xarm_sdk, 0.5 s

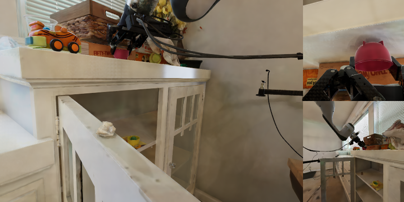R 750 -14 31, 62 -35 -70, 48 87 -1, 57. Camera 381 489 -31, 41 -89 -18, -90 -43 6
arm.set_servo_cartesian([749.8, -14.1, 30.7, -178.9, 45.6, 151.8])
arm.set_gripper_position(550)

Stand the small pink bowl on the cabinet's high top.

arm.set_servo_cartesian([749.0, -13.7, 30.4, -178.9, 45.6, 151.8])
arm.set_gripper_position(778)
